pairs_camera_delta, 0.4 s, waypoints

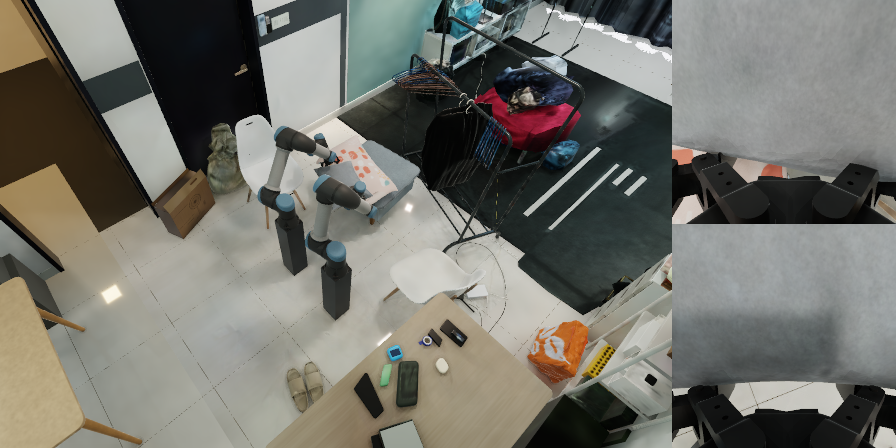R 126 -132 2715, -10 37 92, 94 -27 21, 85. L -22 -421 2993, 37 77 52, -88 47 -8, 85. Camera 2728, 0 -60 -80

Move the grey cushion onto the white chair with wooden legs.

R: position x=+14 y=+9 z=-11 rotation rx=+0.0 ry=+0.7 rz=+0.9 | L: position x=+23 y=+11 z=-11 rotation rx=-0.3 ry=+0.7 rz=+0.7 grip=-1
